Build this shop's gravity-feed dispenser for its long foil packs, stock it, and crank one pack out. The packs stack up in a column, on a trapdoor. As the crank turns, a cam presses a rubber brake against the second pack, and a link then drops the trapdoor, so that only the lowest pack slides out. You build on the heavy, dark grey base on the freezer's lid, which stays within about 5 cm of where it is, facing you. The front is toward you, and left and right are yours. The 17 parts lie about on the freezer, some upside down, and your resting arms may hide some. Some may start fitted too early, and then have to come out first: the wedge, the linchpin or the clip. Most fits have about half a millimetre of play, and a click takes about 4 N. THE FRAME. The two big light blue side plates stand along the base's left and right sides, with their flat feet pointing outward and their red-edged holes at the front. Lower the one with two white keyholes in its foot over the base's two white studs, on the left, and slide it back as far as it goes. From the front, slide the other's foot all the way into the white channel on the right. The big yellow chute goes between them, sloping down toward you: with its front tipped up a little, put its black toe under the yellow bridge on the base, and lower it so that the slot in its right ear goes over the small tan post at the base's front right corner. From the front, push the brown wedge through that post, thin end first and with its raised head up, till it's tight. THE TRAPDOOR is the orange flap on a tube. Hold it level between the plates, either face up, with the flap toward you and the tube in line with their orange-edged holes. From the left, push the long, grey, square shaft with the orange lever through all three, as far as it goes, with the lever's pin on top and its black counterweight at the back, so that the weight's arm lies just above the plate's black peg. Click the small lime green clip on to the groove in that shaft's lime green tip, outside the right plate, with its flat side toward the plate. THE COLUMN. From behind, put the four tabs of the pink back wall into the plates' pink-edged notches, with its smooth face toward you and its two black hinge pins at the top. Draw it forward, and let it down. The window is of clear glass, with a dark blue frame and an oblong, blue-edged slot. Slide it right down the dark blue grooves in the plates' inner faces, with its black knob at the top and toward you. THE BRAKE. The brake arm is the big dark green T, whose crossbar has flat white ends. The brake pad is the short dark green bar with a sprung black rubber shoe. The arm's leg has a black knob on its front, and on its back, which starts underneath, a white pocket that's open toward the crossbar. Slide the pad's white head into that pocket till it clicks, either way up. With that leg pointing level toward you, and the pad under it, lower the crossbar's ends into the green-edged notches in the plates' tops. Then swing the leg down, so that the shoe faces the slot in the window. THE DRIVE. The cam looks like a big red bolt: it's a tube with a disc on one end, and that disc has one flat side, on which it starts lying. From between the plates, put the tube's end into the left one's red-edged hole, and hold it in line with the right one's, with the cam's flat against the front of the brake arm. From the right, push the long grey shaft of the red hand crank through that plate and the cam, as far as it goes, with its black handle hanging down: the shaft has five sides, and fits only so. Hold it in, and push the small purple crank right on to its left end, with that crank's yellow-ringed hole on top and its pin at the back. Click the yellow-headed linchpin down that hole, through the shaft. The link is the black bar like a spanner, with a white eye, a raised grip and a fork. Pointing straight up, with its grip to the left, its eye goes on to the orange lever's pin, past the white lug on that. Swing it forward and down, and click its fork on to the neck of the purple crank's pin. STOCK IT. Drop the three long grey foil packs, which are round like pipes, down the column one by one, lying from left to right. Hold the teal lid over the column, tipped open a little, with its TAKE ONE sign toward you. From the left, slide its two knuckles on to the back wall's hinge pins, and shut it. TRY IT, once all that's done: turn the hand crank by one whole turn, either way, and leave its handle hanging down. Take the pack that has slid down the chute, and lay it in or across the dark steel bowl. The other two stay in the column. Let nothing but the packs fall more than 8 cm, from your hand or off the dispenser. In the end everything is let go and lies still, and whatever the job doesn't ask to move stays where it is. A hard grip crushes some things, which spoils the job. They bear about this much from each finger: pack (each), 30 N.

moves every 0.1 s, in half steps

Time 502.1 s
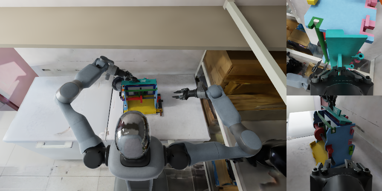C556 R554741412422555530536500593040e627692301 L491724434587548491495527596007e393665359

L512500502
L510500501
L510500501
L508500501
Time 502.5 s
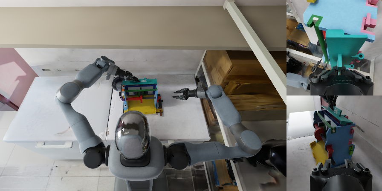C556 R554741412422555530536500593040e627692301 L492724434587548491495527596007e394665360

L510500501
L510500501
L510500501
L508500501
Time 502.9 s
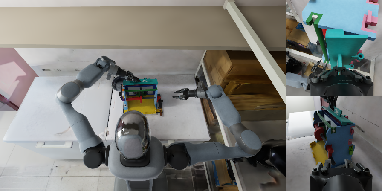C556 R554741412422555530536500593040e627692301 L494724434587548491495527596007e394665360

L506500501
L504500501
L504500501
L504500501
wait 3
L500506498512500500494
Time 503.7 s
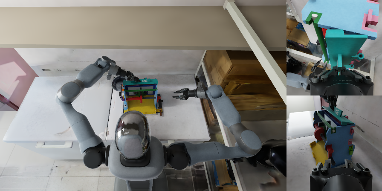C556 R554741412422555530536500593040e627692301 L494724434587548492495526597007e394665360

L499510496522500501494
L499508496514500500494
L499506496514500502494
L498510498522500503494
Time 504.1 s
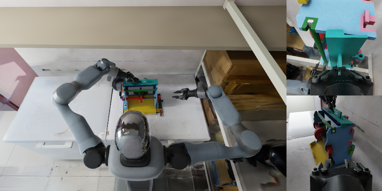C556 R554741412422555530536500593040e627692301 L494726433587549498495512599007e391663357

L499510496520500501494
L499508496516500500494
L498506498510500501494
hold
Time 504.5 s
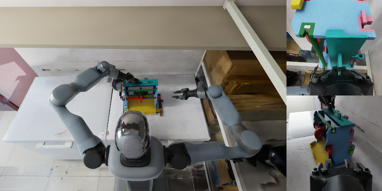C556 R554741412422555530536500593040e627692301 L494727433587550503495503600007e388663354

hold
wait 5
R494508501499494494500 L496502499500500500514
R488516502497490490500 L496502499500500500512
R479528505498482484500 L490496501500500500509
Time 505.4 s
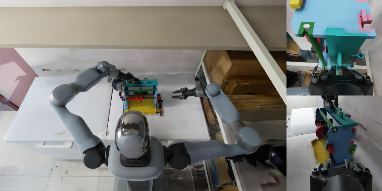C556 R552743413423559525530499595040e626688306 L494727433587549503495502600017e388662354

R477540505497478479500 L482490500
R475542507495476477500 L468482500
R477542507495476477500 L455478502
R477542509495476477500 L451478502
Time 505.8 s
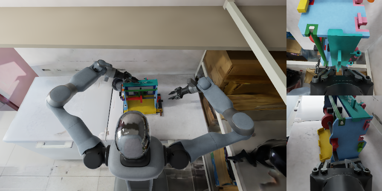C556 R547751414431571510513498599040e620678320 L488723433587549503495502600017e386662351

R475540509495476477500 L453478502
R475540509497476477500 L475470487502500502500
R475538509497476479500 L497462475506500501500
R485522504498486488500 L514468449510504501540
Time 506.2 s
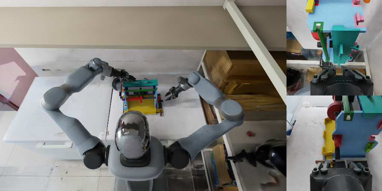C556 R541758415441581497496500600040e612672334 L485716430587550505495499600023e382659346

R498506504 L516480434510506503540
R504500502 L516484434506506503537
L514506435506504503518
L512528433505502505508
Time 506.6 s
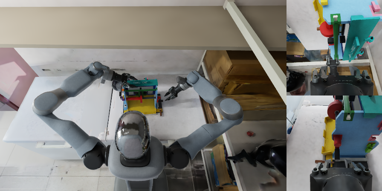C556 R541759415442582497495500600040e611672335 L488714418586551506497492600064e377656338

L513532431503504504500
L514538437503504504500
L511546441503504504500
L509548443
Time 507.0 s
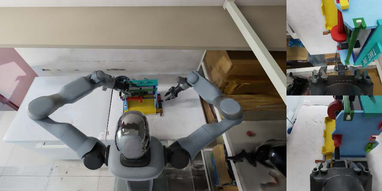C556 R541759415442582497495500600040e611672335 L491722406584553506500489599065e373657333

L509548447501502504500
L507554446503502504500
L509550447501502504500
L507554448501502504500
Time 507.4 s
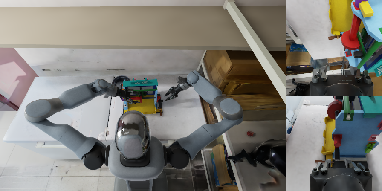C556 R541759415442582497495500600040e611672335 L493732397583555508500486599065e371659331

L506558450503502506500
L506556452
Re494490501 L506558456501500504500
Re494490501 L503566460503498506500
